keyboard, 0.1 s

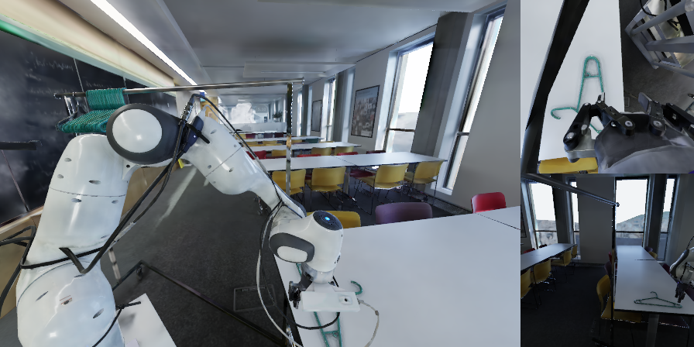R 138 572 440, -4 99 14, -100 -4 0, 75. Camera 683, -1 28 96, 100 3 0

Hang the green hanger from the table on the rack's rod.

> d5 f5 w1 q1 x11
